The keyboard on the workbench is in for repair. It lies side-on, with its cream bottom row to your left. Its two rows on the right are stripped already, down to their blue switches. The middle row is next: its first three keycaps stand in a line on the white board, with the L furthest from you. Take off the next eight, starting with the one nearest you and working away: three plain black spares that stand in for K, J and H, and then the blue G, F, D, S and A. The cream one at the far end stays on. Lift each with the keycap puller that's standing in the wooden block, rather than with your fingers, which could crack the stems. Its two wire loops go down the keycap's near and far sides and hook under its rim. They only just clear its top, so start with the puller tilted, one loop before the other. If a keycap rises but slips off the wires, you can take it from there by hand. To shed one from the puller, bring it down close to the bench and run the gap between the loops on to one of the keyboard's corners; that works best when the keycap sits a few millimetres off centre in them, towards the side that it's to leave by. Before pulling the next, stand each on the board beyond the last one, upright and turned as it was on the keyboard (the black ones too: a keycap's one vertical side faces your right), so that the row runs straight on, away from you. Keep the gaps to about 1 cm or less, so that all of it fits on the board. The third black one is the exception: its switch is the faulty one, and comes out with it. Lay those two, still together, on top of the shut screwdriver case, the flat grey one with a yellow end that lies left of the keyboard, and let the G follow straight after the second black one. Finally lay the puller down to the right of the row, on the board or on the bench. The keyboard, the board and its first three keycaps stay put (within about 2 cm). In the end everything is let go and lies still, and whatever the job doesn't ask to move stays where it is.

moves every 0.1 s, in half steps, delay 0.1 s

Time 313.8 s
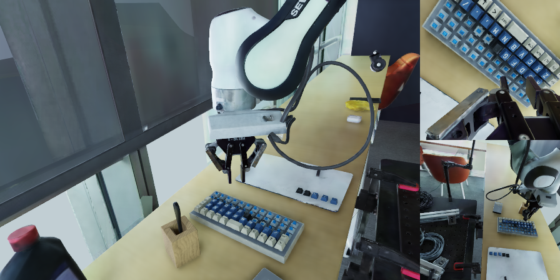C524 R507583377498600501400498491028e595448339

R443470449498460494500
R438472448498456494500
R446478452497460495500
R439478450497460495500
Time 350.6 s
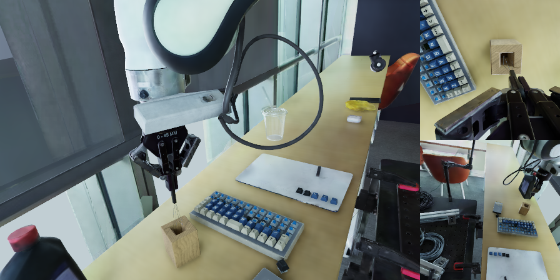C524 R475570354498600498415497447008e585458334

R498510497504500495493
R499506496504500495493
R502502496504500495493
R504502495504498495493
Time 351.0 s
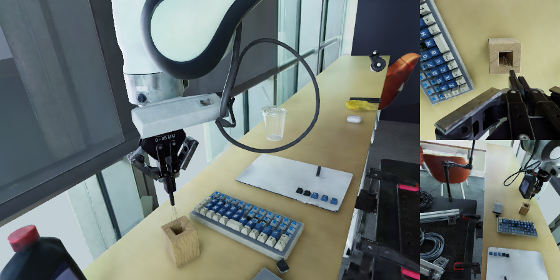C524 R474571354498600498415497447008e584460334

R504502495504498495493
R504502495504500495493
R501504497
hold
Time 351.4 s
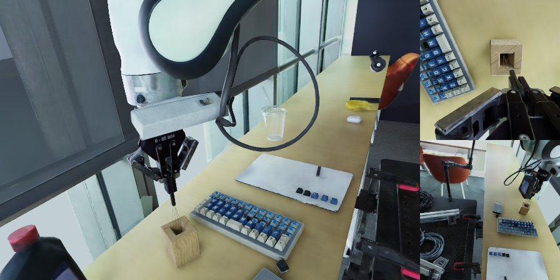C524 R474571354500600499416500446008e584460334

hold
hold
hold
hold
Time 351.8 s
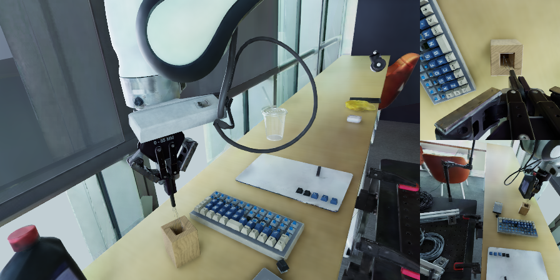C524 R474571354500600500415500447008e583461334

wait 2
R500500500
R500502500
R500506500
R500510500
R500516500
R498520501
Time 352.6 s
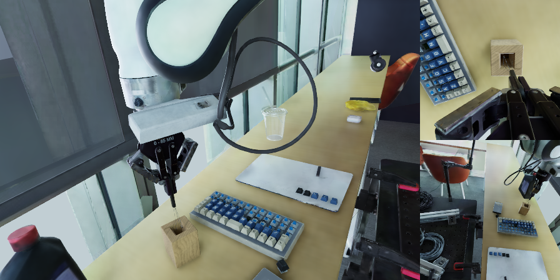C524 R474572354500600500415500447008e583461334

R498520501
R496520501
R496522501
R496522501
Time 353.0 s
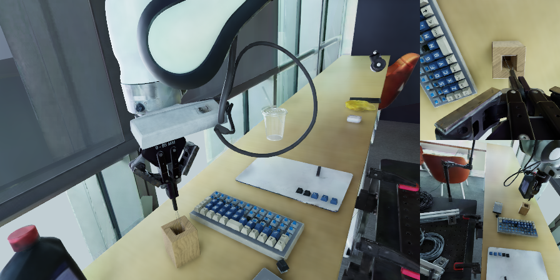C524 R475574354502600500415501447008e583462334

R494524502
R493526500
R491524501
R491524501
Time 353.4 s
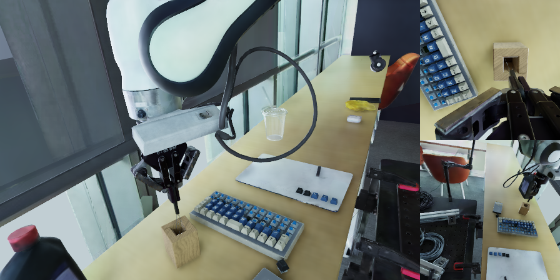C524 R475576354502600500415502447008e582463334

R493524500
R493524500
R494524502
R494524502
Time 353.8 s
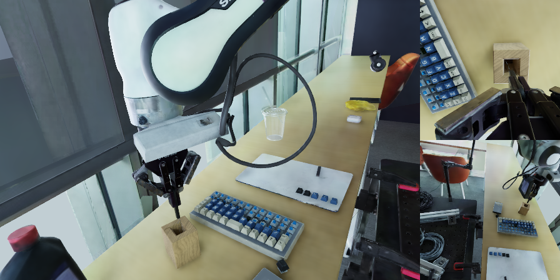C524 R475579354502600500415502447008e581464334

R494524502
R494524502
R492524503
R492522503
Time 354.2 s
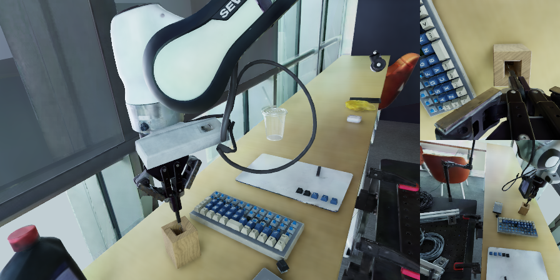C524 R475581353502600499415502447008e581465335

R492524503
R492524503
R492524503
R492524503
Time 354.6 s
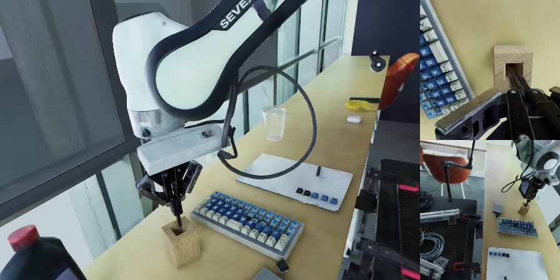C524 R475584353502600499415502447008e580467335

R492524503
R492522503
R491516504
R491512504
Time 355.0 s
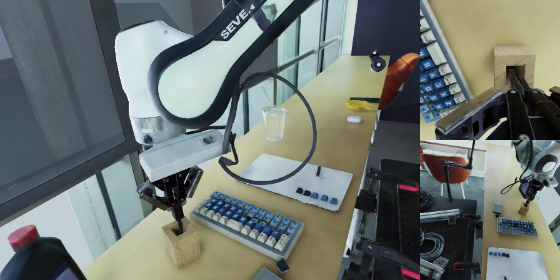C524 R476587353502600499415501447008e580468335

R491508504
R491506504
R491504504
R491504504
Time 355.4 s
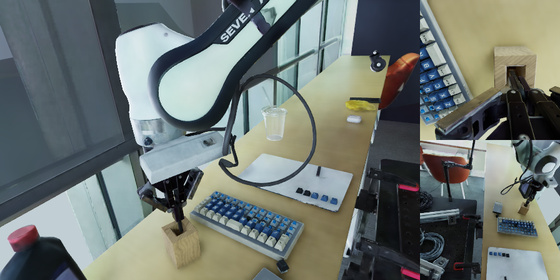C524 R476587353502600499415501447008e580468335

R493504505
R497504502
hold
hold
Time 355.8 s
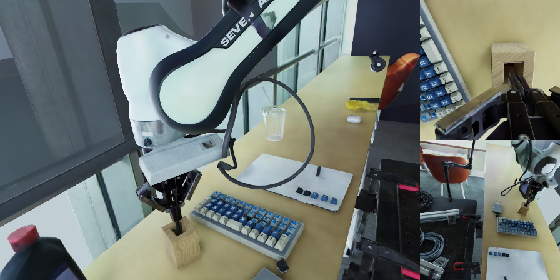C524 R474588354500600500415500447008e579469335

hold
hold
R503498501
R503498501
R504498499
R504498499
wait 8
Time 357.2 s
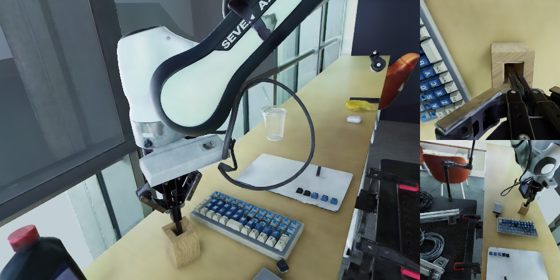C524 R474588354500600500415500447008e579469335

hold
hold
hold
hold
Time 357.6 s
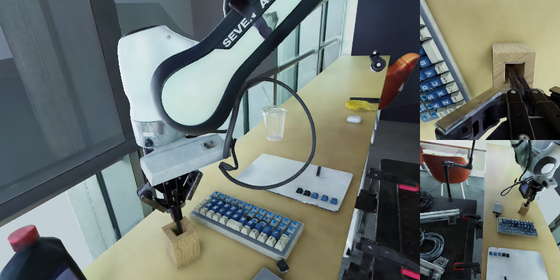C524 R475588354500600500415500447008e579468335

hold
R500500500500500500525
R498500501500500500525
R503488493500500500524
R508474487500500500515
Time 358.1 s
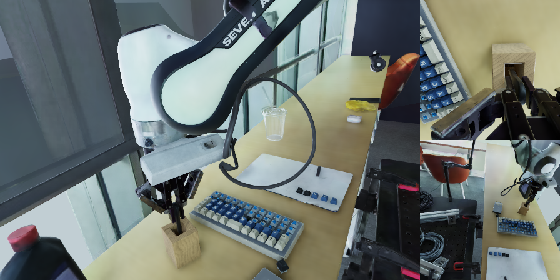C524 R475588354500600500415500447021e580468335

R516448474500500500507
R523426460
R547426451499504498500
R568434447499508498500
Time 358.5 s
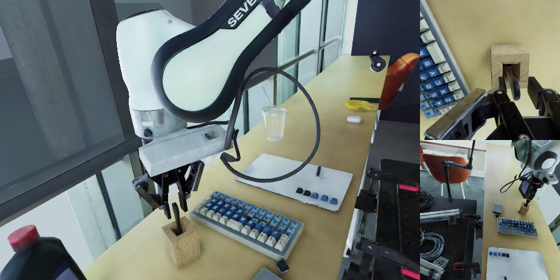C524 R476580351499600500415499448032e583462333

R590472458499516498500
R599504468499520498500
R602528479500522500500
R601538484500524500500
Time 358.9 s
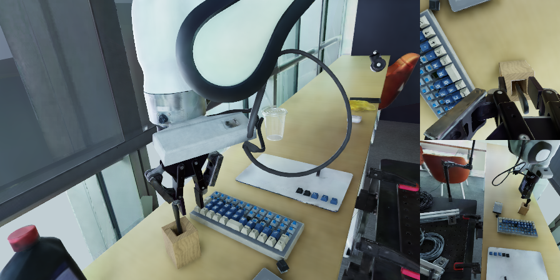C524 R486577345500600499411500454032e588452331

R599538488500524500500
R593534487500524500500
R590530487501524502500
R589528485501524502500
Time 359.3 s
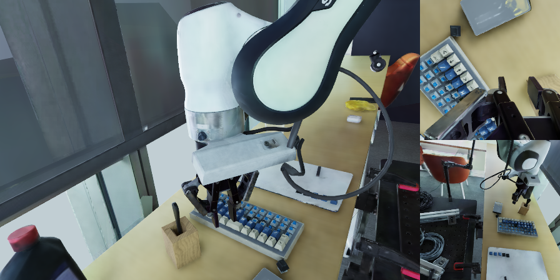C524 R502585344501600499405500468032e593447330

R586528485503522501500
R585528483503522501500
R585528483501522502500
R580528482501522502500
